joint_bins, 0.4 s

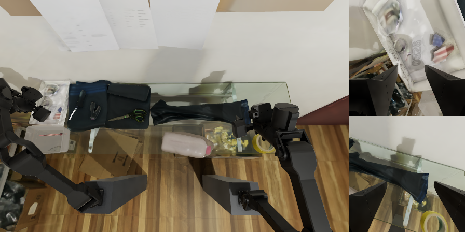R joints 4 70 69 -47 -5 -12, 335 -311 238, 66 14 -73, 28 -96 8, 85. L joints 36 133 123 -60 -4 69, 422 675 93, 23 25 -94, -49 -80 -33, 47. Camera 135 -37 861, 30 2 -95, 0 -100 -2

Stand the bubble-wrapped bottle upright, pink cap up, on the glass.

155 134 95 116 99 49 252 128 128 128 128 128 128 144
